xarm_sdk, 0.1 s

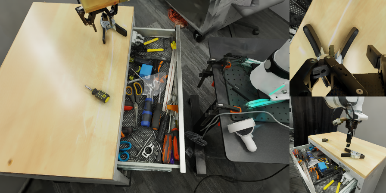R 678 -79 65, -1 -1 -100, 83 56 -1, 55. Camera 483 448 559, 3 -45 -89, -100 -8 1
arm.set_servo_cartesian([678.2, -79.0, 65.0, -179.4, 0.2, 124.2])
arm.set_gripper_position(551)

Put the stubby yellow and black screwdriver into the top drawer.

arm.set_servo_cartesian([663.6, -40.7, 68.9, -179.8, -0.4, 129.0])
arm.set_gripper_position(553)
